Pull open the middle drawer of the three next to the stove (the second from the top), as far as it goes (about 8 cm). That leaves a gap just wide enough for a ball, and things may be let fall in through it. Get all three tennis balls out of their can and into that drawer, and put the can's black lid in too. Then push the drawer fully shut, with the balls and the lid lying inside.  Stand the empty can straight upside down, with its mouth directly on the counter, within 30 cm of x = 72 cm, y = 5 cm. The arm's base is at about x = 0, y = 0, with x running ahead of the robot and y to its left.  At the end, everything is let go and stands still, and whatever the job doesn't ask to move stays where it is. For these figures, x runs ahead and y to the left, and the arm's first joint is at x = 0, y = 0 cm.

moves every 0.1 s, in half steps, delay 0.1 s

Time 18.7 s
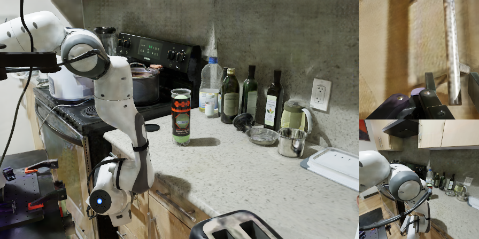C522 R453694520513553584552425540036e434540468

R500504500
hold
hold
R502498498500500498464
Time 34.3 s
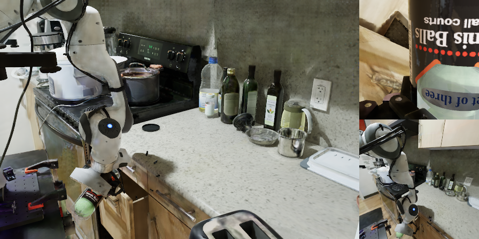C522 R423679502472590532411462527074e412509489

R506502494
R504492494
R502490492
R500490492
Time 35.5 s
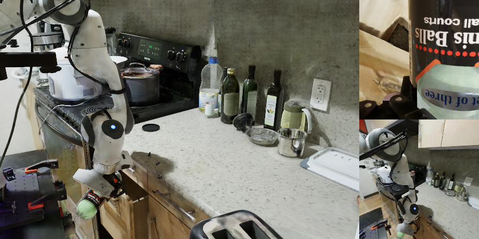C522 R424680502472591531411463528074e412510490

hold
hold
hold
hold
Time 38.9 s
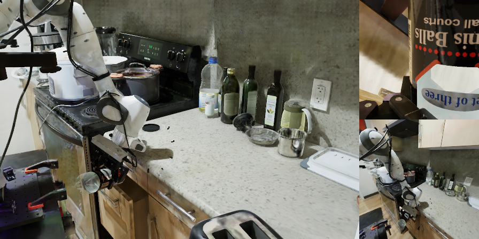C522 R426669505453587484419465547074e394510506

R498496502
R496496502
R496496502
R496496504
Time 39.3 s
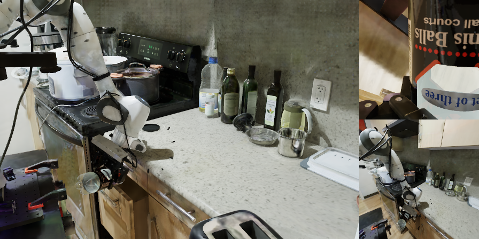C522 R426669505453587484419465547074e394510506

R496496504
R496496502
R496496502
R496498500
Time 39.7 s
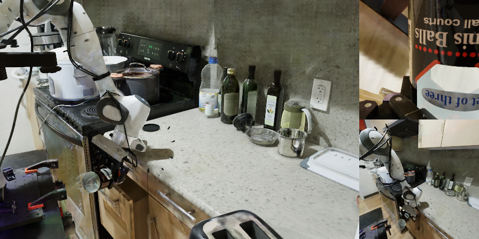C522 R426669505453587484419465547074e394510505

R496498500
hold
hold
hold
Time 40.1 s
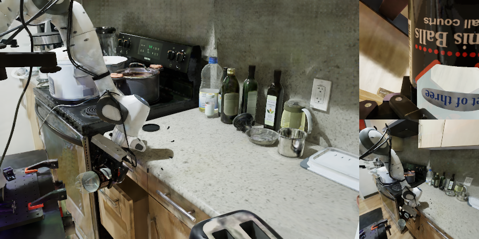C522 R425668505453587485419465547074e394509505

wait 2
R497482490498500500490
R491462481496500502490
R488420471491508510490
R486382465489516517490
R497356480488534527490
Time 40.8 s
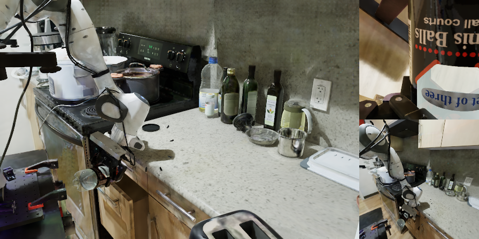C522 R424662502448584485422461550074e394505502

R506346496492548534490
R514350509492556540490e532450426
R523356515494560542490e544466426
R535368520491562544490
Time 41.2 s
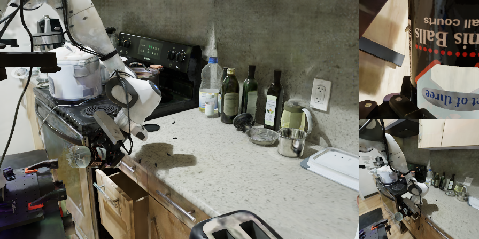C522 R423642503433574497443450565074e395497494

R541376524491562546490
R550390539491562546490
R559402552491564548490
R573418562491562548490
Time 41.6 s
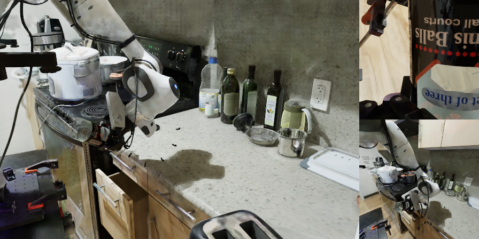C522 R428619507420554525484440579074e403494483

R584434569491562548490
R600454578491560550490
R611472587491558552490
R624490599491558554490e583590491
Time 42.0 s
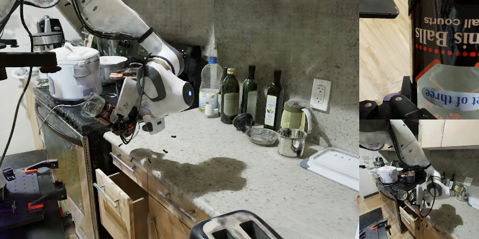C522 R441606517423535553525441577074e410498478

R634502608491556554490e581596489
R644512615493556556490
R649518617493554556490
R651522619495552554490
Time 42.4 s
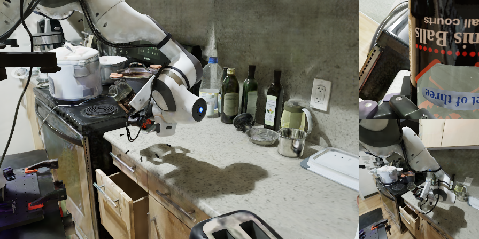C522 R458603531435521574558450565074e418505475

R649526621495552554490
R649532623495552554490
R651538625493554552490
R651538627493554552490
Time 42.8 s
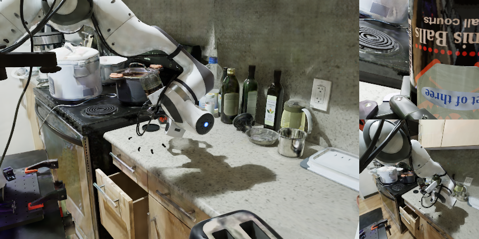C522 R481601548457506590584467542074e424515475

R651538627493554552490e523572515
R634558614495550548490e523580517
R620576601495544544490
R584598571496530534490
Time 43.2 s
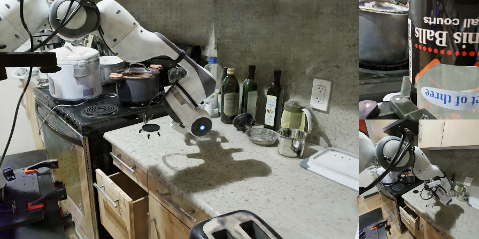C522 R502602565484500599598487516074e426521476

R555614547496518526490
R530608530497508518490
R519596519497504512490
R511580517497502510490
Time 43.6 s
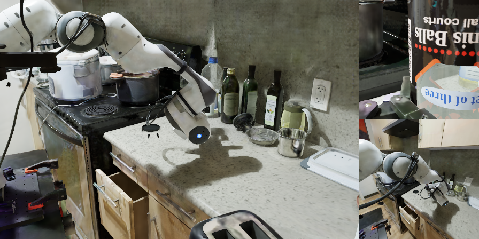C522 R510611570494500600600497506074e428530478

R507570516498502508490
R503558518498502508490
R501550518498500508490
R501544518498500508490
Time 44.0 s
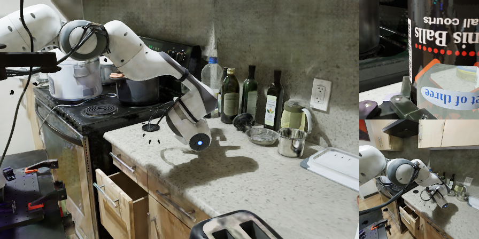C522 R511616570495499600600497505074e430535478

R499542518498500508490
R499542516496500508490
R497542516496500508490
R497538514496500506490
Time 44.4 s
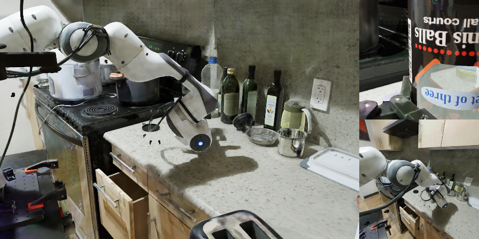C522 R512617571495499600600499505074e430537478

R497528512
R497516510
R496512506
R496512502
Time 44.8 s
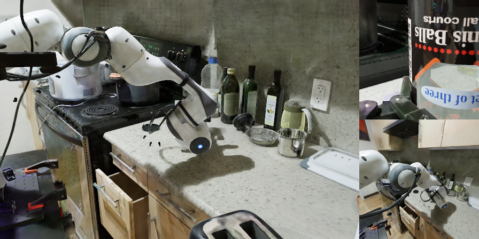C522 R512619572495499600600500505074e430539478

R496512502
R496512500
R496502498498500500514
R496494496498500500513
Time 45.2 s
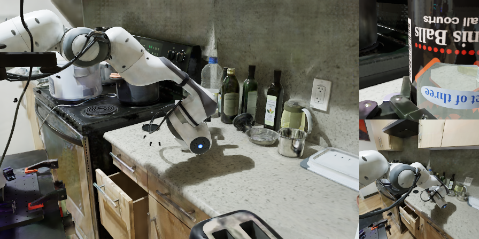C522 R512619572495499600600500505074e430539478

R494490496498500502513
R492486494498500502508
R492480467
R491474439500500498500
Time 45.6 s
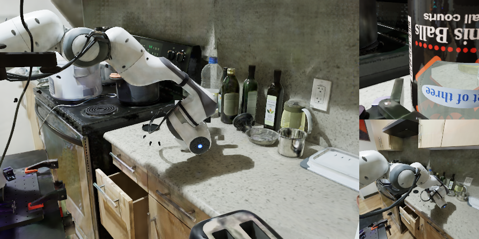C522 R512620572495499600600501505087e430539478

R493470411
R490458391
R473450376498500498500
R454448367494502498500
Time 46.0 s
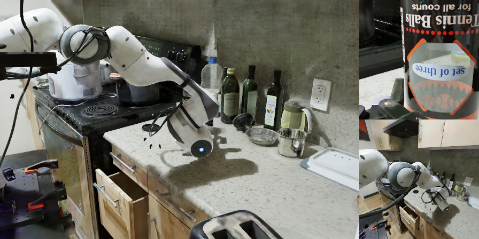C522 R514621563497502600600502503087e430536476

R404462398474510500484
R358474434458518504484
R317486483442524507474
R287490520429526508483e342270535
